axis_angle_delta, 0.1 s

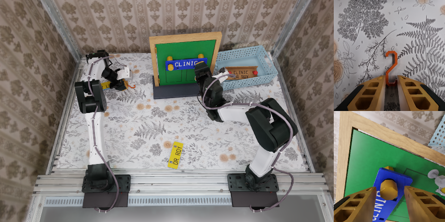R 454 -112 222, 100 6 -2, 0 -39 -92, 41. L 512 272 13, 4 -52 -85, -100 -7 -1, 17. Camera -181 22 950, 49 3 -87, 0 -100 -3

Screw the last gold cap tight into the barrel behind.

right position: 0.0 0.0 0.1; rotation: 0.70 -0.71 -0.05 0.6; gripper: 4.1
left position: -0.1 0.3 -0.1; rotation: 0.97 0.10 -0.22 1.4; gripper: 0.0
